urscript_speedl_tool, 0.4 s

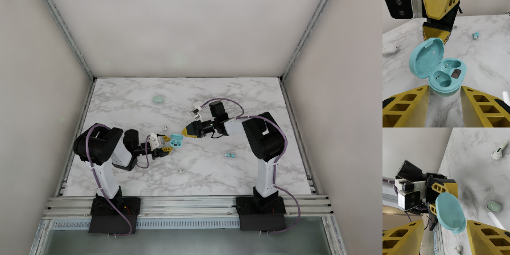R -25 847 469, -95 25 -18, 17 91 37, 51. L -94 888 434, 92 23 31, 29 12 -95, 37. Camera 951, 0 86 51, 100 -1 0

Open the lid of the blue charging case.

speedl(in_tool([0.089, -0.032, 0.042, -0.01, 0.00, 0.01]), a=5) # right
rq_move(115) # right
speedl(in_tool([0.000, 0.000, 0.000, 0.00, 0.00, 0.00]), a=5) # left
rq_move(165) # left
